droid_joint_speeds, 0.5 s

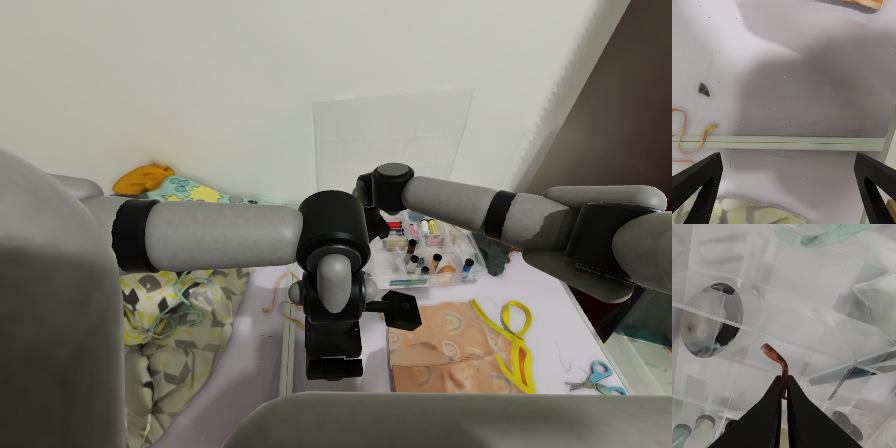R joints -45 12 -62 -76 -36 27 -76, 538 2 52, 1 -1 -100, 91 41 0, 3. L joints -52 45 -79 -140 45 87 -1, 273 63 142, 0 0 -100, -100 -7 0, 84. Torso joints 587. Base. Camera 65 61 607, 70 0 -72, 1 -100 1

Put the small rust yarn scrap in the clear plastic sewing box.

[0.04, -0.03, 0.01, 0.06, -0.03, -0.03, 0.03, 0.85, 0.00, 0.00, 0.00, 0.00, 0.00, 0.00, 0.00, 0.06, 0.000, 0.000, 0.000, 0.000]
